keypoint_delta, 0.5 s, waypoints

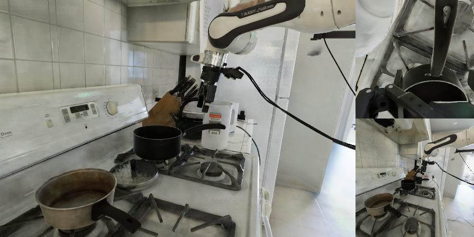R 103 147 791, -16 99 0, 12 1 -99, 87. Camera 339, 2 23 97, 100 -7 0

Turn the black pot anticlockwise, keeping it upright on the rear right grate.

R513492495499501496502499497
